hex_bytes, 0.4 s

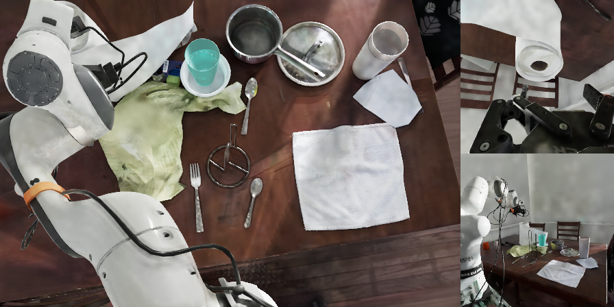R -359 816 372, -30 79 53, -86 2 -51, 84. Camera 1195, 0 99 17, 100 0 0

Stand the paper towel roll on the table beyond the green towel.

7ED8007F87FF7F8800005
